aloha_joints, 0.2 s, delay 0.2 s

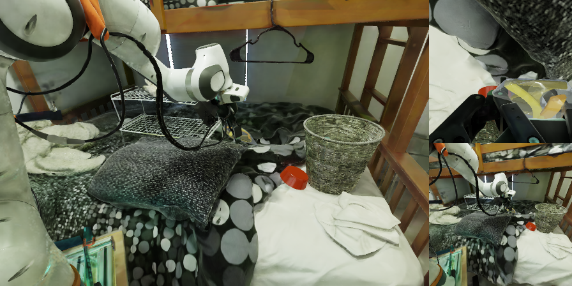R joints 22 10 4 -116 -12 142 41, 590 276 289, 27 2 -96, 11 99 5, 45. Camera 241 -357 669, 33 81 -48, 91 -41 -6
[0.386, 0.175, 0.078, -2.029, -0.202, 2.485, 0.708, 0.50]

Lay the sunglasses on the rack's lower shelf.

[0.396, 0.075, 0.156, -2.179, -0.159, 2.625, 0.529, 0.06]
